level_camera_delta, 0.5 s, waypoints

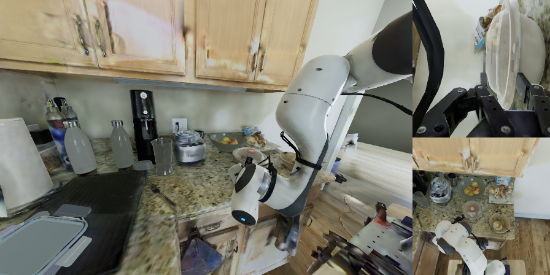R 247 314 566, 37 -4 93, 1 100 3, 41. Camera 392, 1 31 95, 100 -4 0

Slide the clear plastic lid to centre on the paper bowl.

R486496467491500503501
